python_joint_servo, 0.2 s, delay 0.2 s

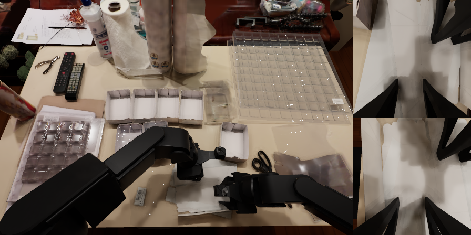R joints -44 35 73 -89 -44 37 44, 367 -64 16, 1 52 -86, 100 -1 1, 39. L joints 57 -16 -79 58 69 -49 -64, 429 10 21, -26 -35 -90, -96 1 28, 37. Camera 319 79 635, 45 -1 -90, -1 -100 1
right.servo_j([-0.767, 0.605, 1.266, -1.548, -0.766, 0.642, 0.772])
right.gripper.move(0.039)
left.servo_j([0.994, -0.277, -1.385, 1.010, 1.204, -0.857, -1.113])
left.gripper.move(0.037)

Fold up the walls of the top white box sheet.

right.servo_j([-0.762, 0.606, 1.273, -1.546, -0.764, 0.632, 0.789])
right.gripper.move(0.040)
left.servo_j([0.999, -0.286, -1.377, 1.034, 1.214, -0.849, -1.113])
